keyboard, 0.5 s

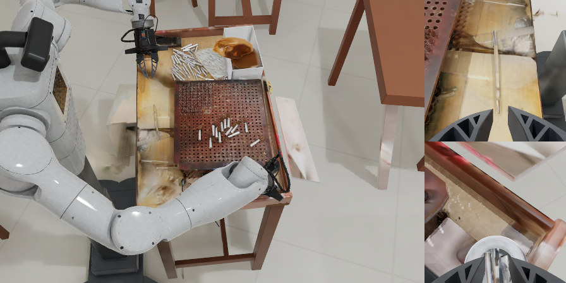R 180 1133 577, 38 85 37, 70 0 -72, 19. L -220 1078 992, 10 74 -66, -99 0 -14, 22. Camera 1203, 0 84 55, 100 0 0

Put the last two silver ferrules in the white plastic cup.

R> a25 r66 s25 z31
